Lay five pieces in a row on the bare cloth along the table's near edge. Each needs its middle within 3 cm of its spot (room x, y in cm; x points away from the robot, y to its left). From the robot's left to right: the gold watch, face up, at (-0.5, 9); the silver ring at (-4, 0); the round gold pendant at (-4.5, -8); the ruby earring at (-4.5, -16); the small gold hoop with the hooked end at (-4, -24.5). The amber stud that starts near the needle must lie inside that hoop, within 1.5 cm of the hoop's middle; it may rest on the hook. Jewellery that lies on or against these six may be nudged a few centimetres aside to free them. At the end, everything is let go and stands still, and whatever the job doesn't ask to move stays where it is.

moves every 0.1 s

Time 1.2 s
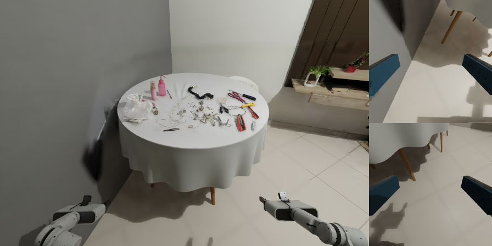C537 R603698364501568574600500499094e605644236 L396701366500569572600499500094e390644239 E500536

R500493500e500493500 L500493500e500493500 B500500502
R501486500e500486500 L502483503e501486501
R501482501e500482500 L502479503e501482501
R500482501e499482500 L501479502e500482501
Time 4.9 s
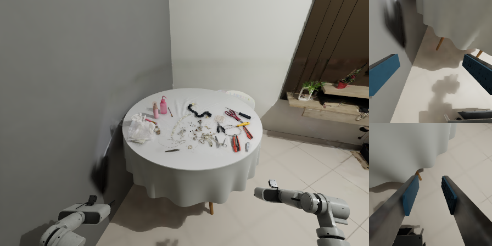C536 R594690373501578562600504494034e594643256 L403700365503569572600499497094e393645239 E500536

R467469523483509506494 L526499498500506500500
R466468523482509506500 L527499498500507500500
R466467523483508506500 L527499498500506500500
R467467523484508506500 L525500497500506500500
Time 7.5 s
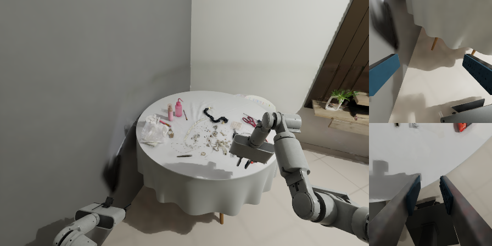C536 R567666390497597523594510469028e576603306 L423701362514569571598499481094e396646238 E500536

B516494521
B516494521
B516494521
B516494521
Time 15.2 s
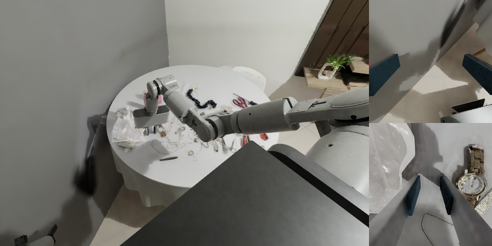C547 R458680398483597516593510536028e521604338 L363698287468569564589499546094e419643173 E462547

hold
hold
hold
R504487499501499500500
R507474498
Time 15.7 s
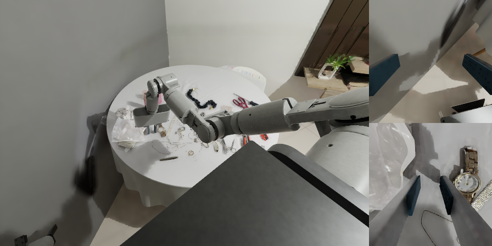C547 R460677398483597516593510536028e522606337 L363698287468569564589499546094e419643173 E462547

R521474505507496497500
R533478513512493495500
R529489511508496496500
R520496508504499498500
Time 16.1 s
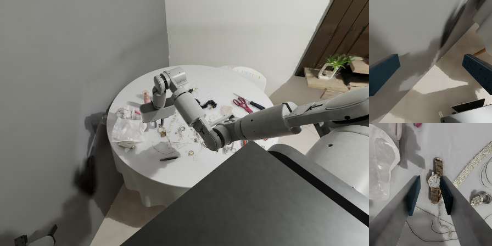C547 R470669402486595527591501542028e527612336 L363698287468569564589499546094e419643173 E462547

R511499504
R503500501
hold
hold
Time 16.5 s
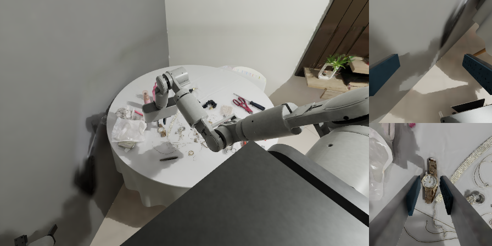C547 R472669403487595528591500542028e529614336 L363698287468569564589499546094e419643173 E462547

R500503500500500500518
R501506499500500500518
R501509499500500500509
R500512499
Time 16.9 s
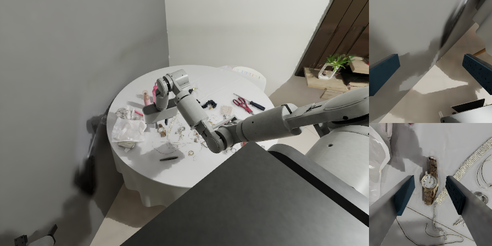C547 R472672403487595528590500543046e529615335 L363698287468569564589499546094e419643173 E462547

R500517499
R501522499
R501517499
R500509499
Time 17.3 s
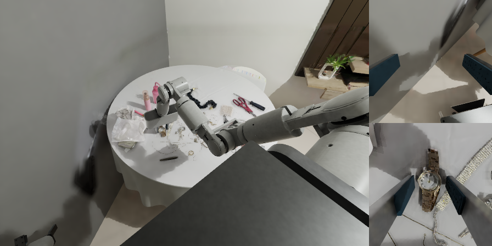C547 R472679402487595528590500543046e531617334 L363698287468569564589499546094e419643173 E462547

R500503500
hold
hold
hold
R499500500500500500480
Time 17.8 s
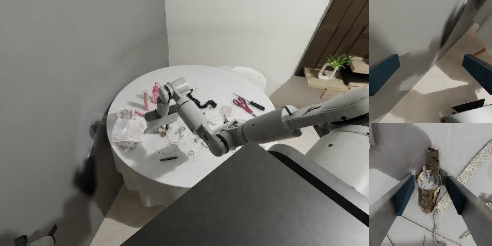C547 R472680402487595528590500543042e531617334 L363698287468569564589499546094e419643173 E462547

R499500500500500500480
R500499500500500500489
R500499500500500500492
R500500500500500500492
R500500500500500500492
R500491500
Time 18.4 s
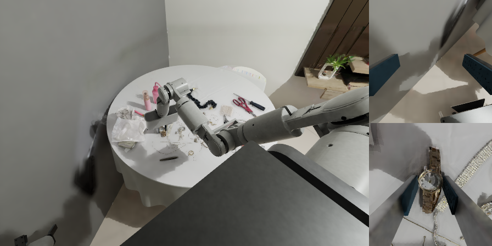C547 R472680402487595528590500543035e531616334 L363698287468569564589499546094e419643173 E462547

R500483500
R500476500
R500471500
R500482501
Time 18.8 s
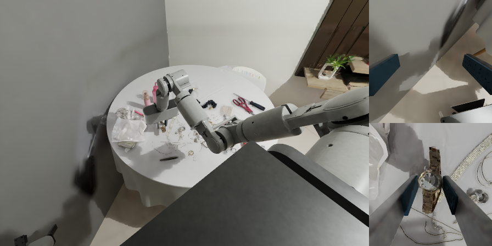C547 R472670402487595528591500542035e529615335 L363698287468569564589499546094e419643173 E462547

R499494500
R500499500
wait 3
R498499489500498500490
R496499479500497500490
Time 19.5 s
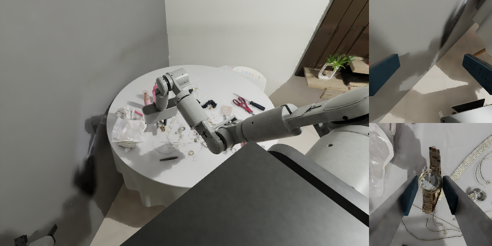C547 R472669400487595528590500544035e530616333 L363698287468569564589499546094e419643173 E462547

R493499462500491500490
R491499450500486500490
R489500442499482500490
R489499439499479500490
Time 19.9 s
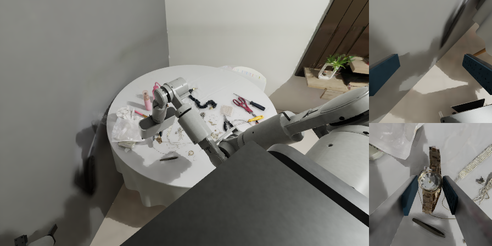C547 R468669378481595524578500563035e532622325 L363698287468569564589499546094e419643173 E462547

R489499438500479500490
R489499438500480500490e512512486
R490510448499486500490e513511488
R493522459500492500490
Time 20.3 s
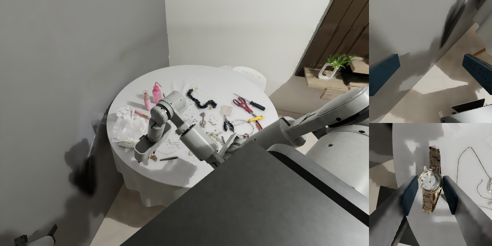C547 R463671355475595518559500581035e537628318 L363698287468569564589499546094e419643173 E462547

R496524477500496500490
R499523493
R501515500
R501509500e507501507
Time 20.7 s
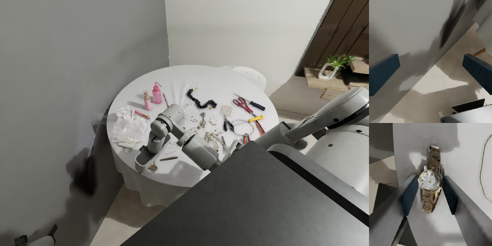C547 R463680350475595517557500582035e540630314 L363698287468569564589499546094e419643173 E462547

R500503500e505500508
hold
hold
hold
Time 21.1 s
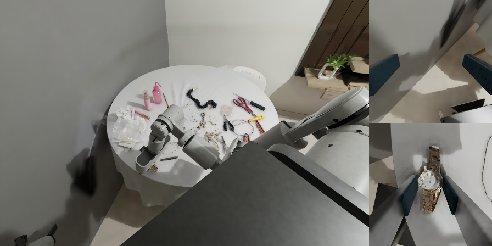C547 R463680350475595517557500582035e541631315 L363698287468569564589499546094e419643173 E462547

R500500500500501500514
R500500500500501500509
R500499500
R500498500
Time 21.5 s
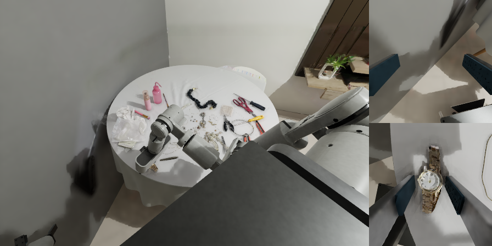C547 R463680350475595517558500582044e541630316 L363698287468569564589499546094e419643173 E462547

R500487501
R500475501e495493513
R510472514500497499500e500491526
R521474529500495498500
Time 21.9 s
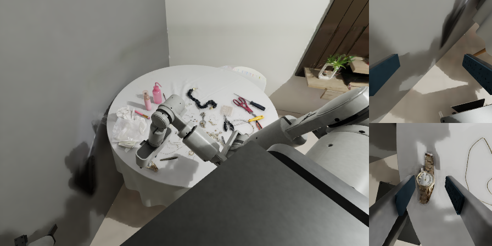C547 R466671354476596516555500583044e541628323 L363698287468569564589499546094e419643173 E462547

R529485541499490495500
R534495547498485492500
R536499550497483491500
R535499549497481490500
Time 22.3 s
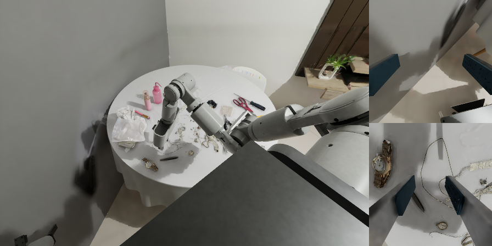C547 R480669373484598508533497594044e546621341 L363698287468569564589499546094e419643173 E462547

R536499549497480490500
R536498549497480490500
R535498549497483491500
R535498549498485492500
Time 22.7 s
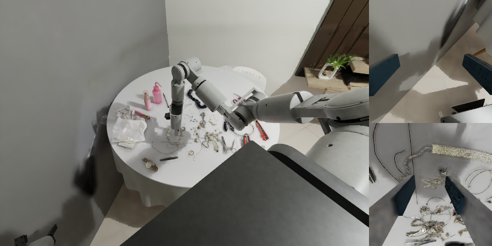C547 R495669394497600501504500600044e550609356 L363698287468569564589499546094e419643173 E462547

R530503541499491495500
R524509534499497498500
R513513518
R504514505
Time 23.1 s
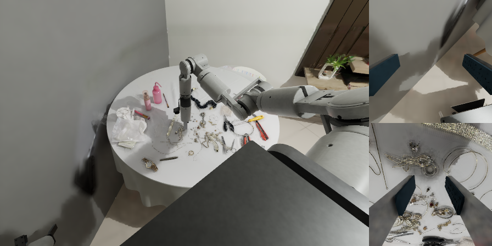C547 R503673405500600499498501600044e552604362 L363698287468569564589499546094e419643173 E462547

R500509500
hold
hold
hold
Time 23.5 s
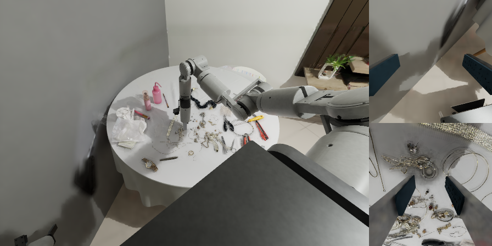C547 R503674406500600499498501600044e552604361 L363698287468569564589499546094e419643173 E462547

R499507499500500500487
R499514498501500500487
R500513498500500500494
R500510499
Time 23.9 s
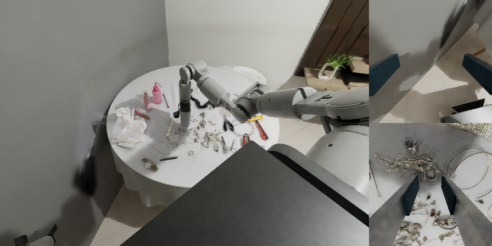C547 R503679405500600499498501600033e552606360 L363698287468569564589499546094e419643173 E462547

R500507500
R500506499
R500503500
hold
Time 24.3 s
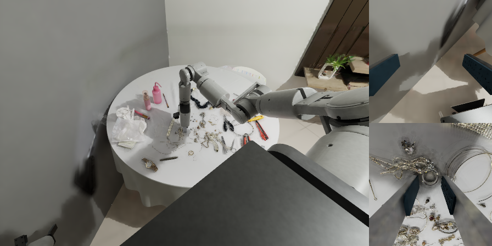C547 R502681405500600500498500600033e552606360 L363698287468569564589499546094e419643173 E462547

hold
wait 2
R499500500
R498500500
hold
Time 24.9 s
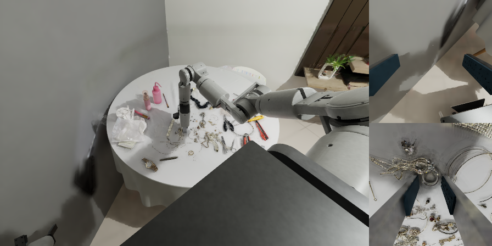C547 R502681405500600500498500600032e552606360 L363698287468569564589499546094e419643173 E462547

hold
hold
hold
R500499500500500500485
R500499500500500500485
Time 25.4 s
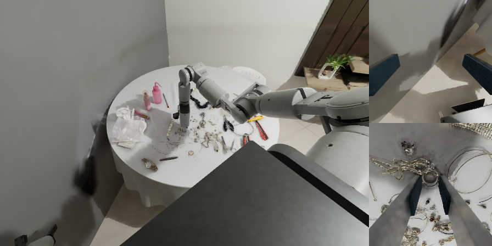C547 R502681405500600500498500600024e552606360 L363698287468569564589499546094e419643173 E462547

R500500500500500500492
R500500500500500500495
R500499500500500500495
R500499500500500500495
R504499501500500500505
R507498501
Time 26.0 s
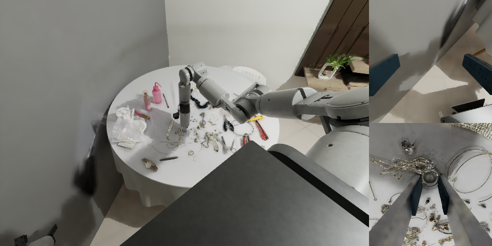C547 R503681405500600500498500600023e552606360 L363698287468569564589499546094e419643173 E462547

R507491502
R506485501
R503482501
R501481501
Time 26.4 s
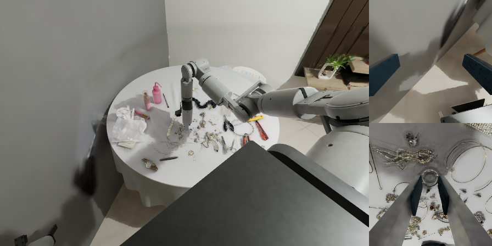C547 R505676405501600499497501600023e554606361 L363698287468569564589499546094e419643173 E462547

R500488501
R500496500
hold
hold
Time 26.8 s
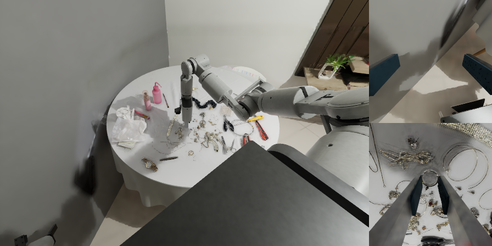C547 R505673406500600500497500600023e554605362 L363698287468569564589499546094e419643173 E462547

hold
R498499490
R495499480
R490500464
R486500453500499500500
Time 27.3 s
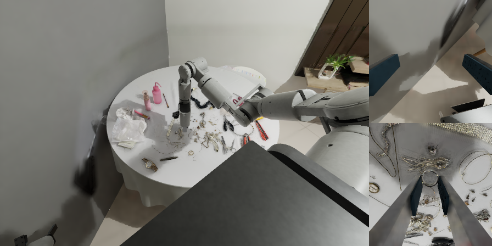C547 R502672395500600500498500600023e554610358 L363698287468569564589499546094e419643173 E462547

R485500445500498500500
R484499442500498500500
R483499441500497500500
R483499441
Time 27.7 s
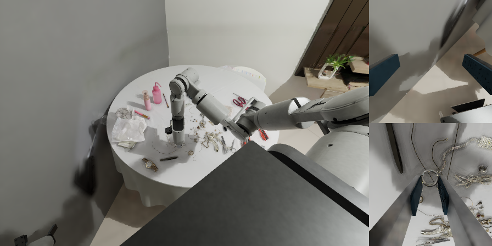C547 R495672371500600500495500600023e552618348 L363698287468569564589499546094e419643173 E462547

R483499441
R483499441500498500500
R485506447
R487513453
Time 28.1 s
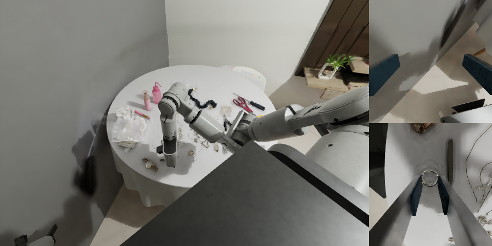C547 R488674347500600501493499600023e547624337 L363698287468569564589499546094e419643173 E462547

R493517473
R497519492
R500514499
R501508500
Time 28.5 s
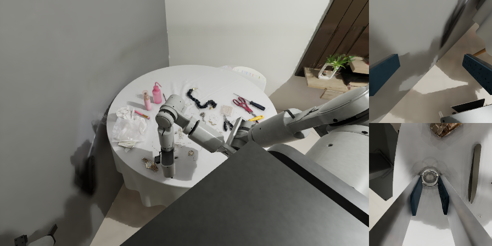C547 R487680343499600500494500600023e548627332 L363698287468569564589499546094e419643173 E462547

R500504500
hold
hold
hold
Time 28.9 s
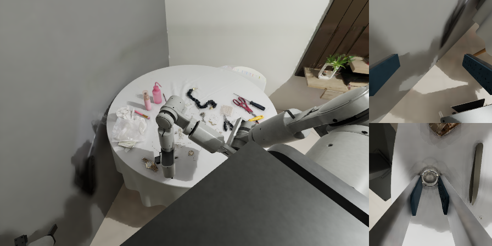C547 R487681343500600500494500600023e548627332 L363698287468569564589499546094e419643173 E462547

R500499500500500500514
R500499500500500500513
R500499500500500500506
R500498500
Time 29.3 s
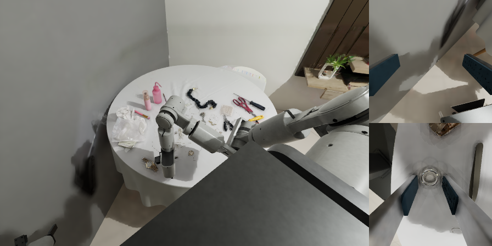C547 R487681343500600500494500600036e548627332 L363698287468569564589499546094e419643173 E462547

R501486501
R501475501
R513474516
R527477530500499500500
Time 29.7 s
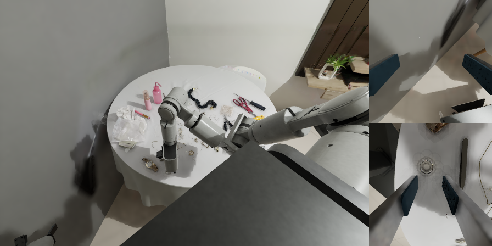C547 R490674344500600500493500600036e548625335 L363698287468569564589499546094e419643173 E462547

R537487539500498499500
R540496543e540491533
R537501540500499500500e541491529
R533503535
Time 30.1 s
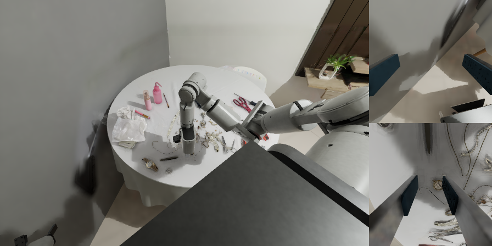C547 R506671363500600500490500600036e563622348 L363698287468569564589499546094e419643173 E462547

R519508520
R508512508
R502507502
R501502500
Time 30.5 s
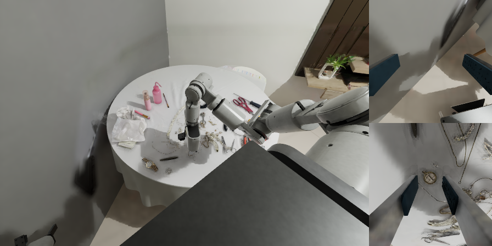C547 R510674367500600500491500600036e568622349 L363698287468569564589499546094e419643173 E462547

hold
hold
R500506500
R500514500
R500514499
